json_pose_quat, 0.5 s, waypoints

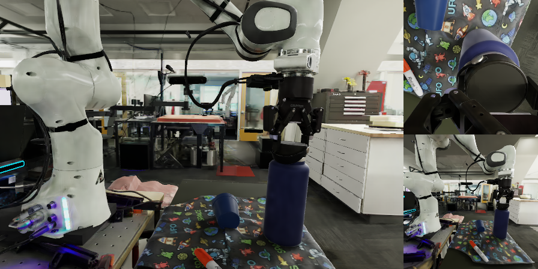R 515 5 224, -2 0 -100, 96 29 -2, 70. Camera 343 -540 318, -7 99 -12, 100 7 2
{"arm": {"position": [0.515, 0.005, 0.224], "rotation": [0.008, -0.595, -0.804, 0.008], "gripper": 0.070}}

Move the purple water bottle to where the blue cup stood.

{"arm": {"position": [0.526, 0.006, 0.224], "rotation": [0.002, -0.598, -0.802, -0.002], "gripper": 0.030}}
